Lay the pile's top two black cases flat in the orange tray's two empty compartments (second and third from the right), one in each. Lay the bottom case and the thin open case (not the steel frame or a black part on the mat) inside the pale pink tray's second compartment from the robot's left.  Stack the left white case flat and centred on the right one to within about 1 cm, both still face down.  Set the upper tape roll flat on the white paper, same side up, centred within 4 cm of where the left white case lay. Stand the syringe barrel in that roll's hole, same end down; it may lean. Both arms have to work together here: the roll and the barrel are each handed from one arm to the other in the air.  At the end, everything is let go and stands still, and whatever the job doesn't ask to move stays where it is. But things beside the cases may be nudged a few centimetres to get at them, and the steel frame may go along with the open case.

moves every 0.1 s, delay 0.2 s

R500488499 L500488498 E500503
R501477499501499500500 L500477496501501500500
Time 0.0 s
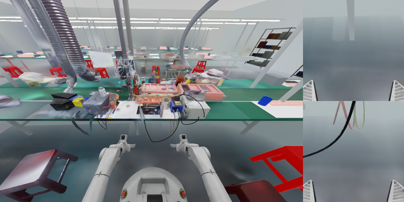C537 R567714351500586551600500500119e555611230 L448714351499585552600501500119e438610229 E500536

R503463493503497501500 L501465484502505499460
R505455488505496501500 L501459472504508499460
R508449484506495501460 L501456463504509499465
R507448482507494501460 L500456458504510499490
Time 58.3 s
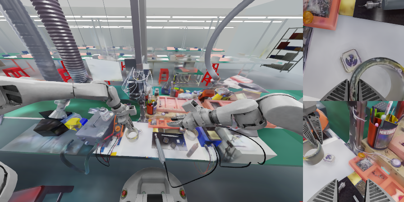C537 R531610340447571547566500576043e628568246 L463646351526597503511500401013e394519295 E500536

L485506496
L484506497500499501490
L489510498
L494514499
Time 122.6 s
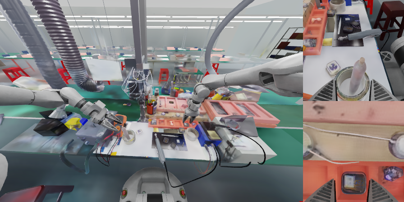C538 R579652371501600505600500495053e609528304 L445627341572568489488496401054e391515290 E500536

R497491498
R501498500
hold
hold
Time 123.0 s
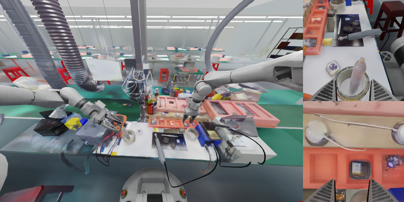C538 R576647368500600505600500495053e612524302 L445627341572568489488496401054e391515290 E500536

hold
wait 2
R498500497e501500499
R491500487e506497495
R483498475500499500500e510494490
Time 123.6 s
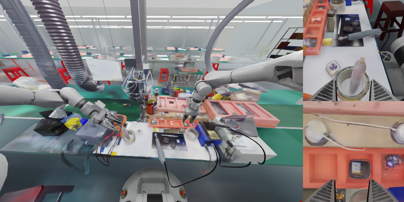C538 R577647367501600505600500495053e613523301 L445627341572568489488496401054e391515290 E500536

R478495468500498501500e512493487
R479494469e512493487
R485495478e508495491
R493497491e503498496
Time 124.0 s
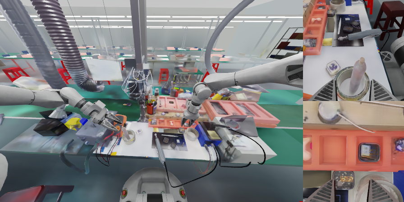C538 R569646356500600505600500496053e616522298 L445627341572568489488496401054e391515290 E500536

R498498498
hold
hold
hold
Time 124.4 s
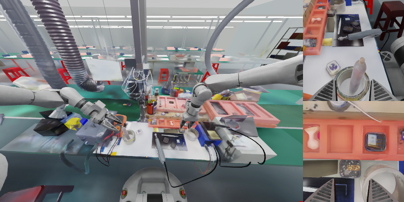C538 R568645353500600505600500496053e617521296 L445627341572568489488496401054e391515290 E500536

hold
R501503506
R502505511
R501507513
R501507512
R502507512499500500500
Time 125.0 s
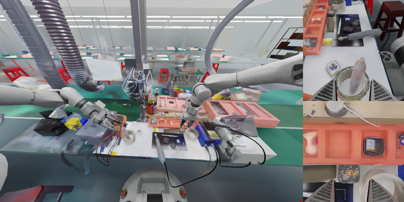C538 R569646357500600506600500495053e616521298 L445627341572568489488496401054e391515290 E500536

R502509511
R501511510
R500513508500500500500
R501511507
